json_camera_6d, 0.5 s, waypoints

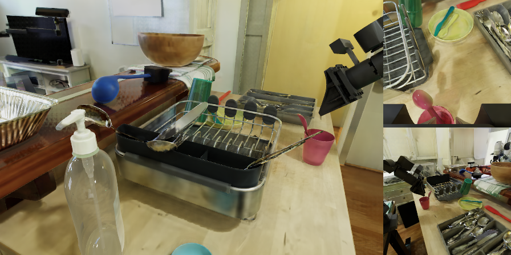R 367 -44 647, -57 40 72, 72 -19 67, 29. Camera 380, 2 -90 -44
{"arm": {"position": [0.367, -0.044, 0.647], "rotation": [-0.404, -0.897, 0.177, 0.716, -0.190, 0.672], "gripper": 0.029}}

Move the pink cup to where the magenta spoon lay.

{"arm": {"position": [0.378, -0.024, 0.653], "rotation": [-0.428, -0.825, 0.368, 0.794, -0.149, 0.589], "gripper": 0.028}}
